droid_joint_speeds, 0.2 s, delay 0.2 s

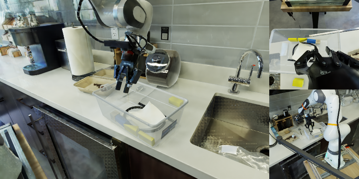R joints 1 25 3 -117 -3 113 5, 454 32 120, -49 -5 -87, -2 100 -5, 46. Camera 81 -439 419, 61 65 -45, 71 -70 -6

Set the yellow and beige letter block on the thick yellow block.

[-0.01, 0.06, -0.01, -0.04, -0.01, 0.08, 0.00, 0.47]
